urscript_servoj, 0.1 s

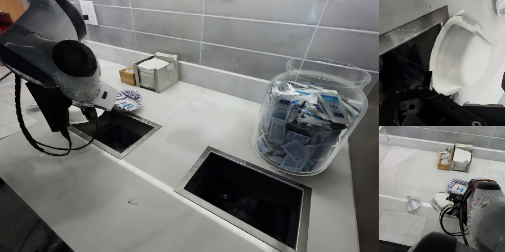R joints -60 9 47 -143 64 133 -53, 479 37 56, 24 70 -67, 14 66 74, 88. Camera 233 -568 395, 66 45 -60, 57 -82 2
servoj([-1.0551, 0.1631, 0.8270, -2.4923, 1.1236, 2.3263, -0.9296])
rq_move(2)

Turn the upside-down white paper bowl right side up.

servoj([-1.0523, 0.2193, 0.8172, -2.4889, 1.1553, 2.3556, -0.9135])
rq_move(1)
